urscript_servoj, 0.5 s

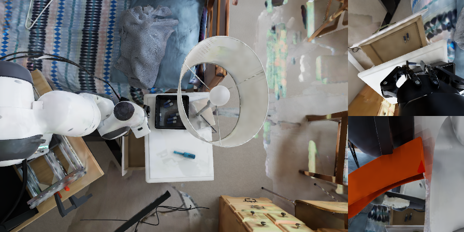R joints -22 37 -5 -138 -21 181 50, 437 -194 133, 7 -7 -99, 81 59 1, 44. Camera 501 -345 1230, 6 9 -99, 84 -54 0
servoj([-0.3795, 0.6423, -0.0908, -2.4110, -0.3663, 3.1632, 0.8685])
rq_move(127)

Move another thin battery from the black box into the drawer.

servoj([-0.3992, 0.7372, -0.1353, -2.4866, -0.4077, 3.3210, 0.8421])
rq_move(245)
